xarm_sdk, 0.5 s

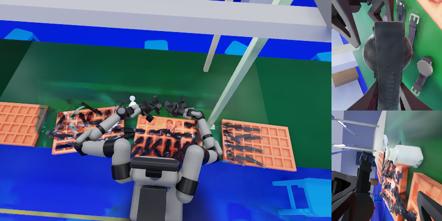R 494 -12 152, 28 95 -12, 14 -17 -98, 65. L 474 76 182, 47 -69 -55, -32 45 -83, 21. Camera -126 -37 1303, 46 2 -89, 9 -100 2
right.set_servo_cartesian([493.8, -12.3, 151.9, -97.1, -10.5, -14.9])
right.set_gripper_position(618)
left.set_servo_cartesian([474.3, 76.3, 182.1, -123.5, -0.3, -145.3])
left.set_gripper_position(200)

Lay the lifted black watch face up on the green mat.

right.set_servo_cartesian([451.5, -21.1, 189.0, -85.8, 2.8, -15.5])
right.set_gripper_position(622)
left.set_servo_cartesian([482.5, 49.1, 199.0, -106.8, -0.5, -148.9])
left.set_gripper_position(43)
